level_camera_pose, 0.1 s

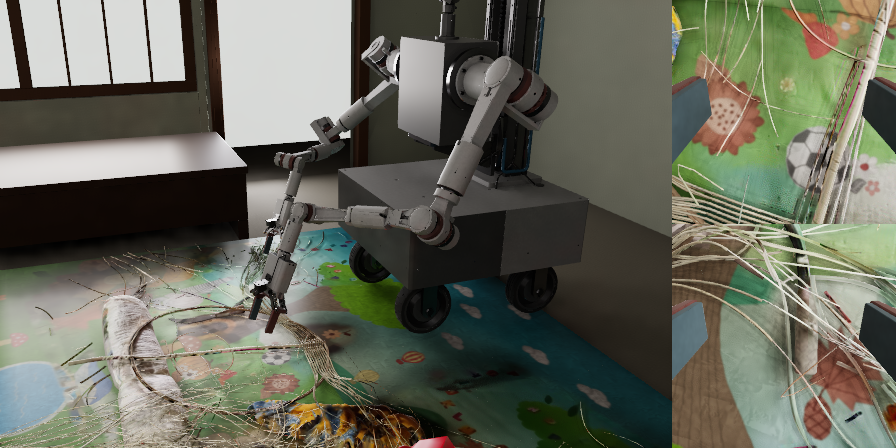R -210 828 1955, -29 90 -34, -57 13 81, 78. L -197 823 1483, -33 92 -23, -57 0 82, 78. Camera 960, 0 34 94, 100 0 0
R447707739471590466443513581078 L451706621467592477443500582078

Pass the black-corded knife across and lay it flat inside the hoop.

R448714741472590466444514582078
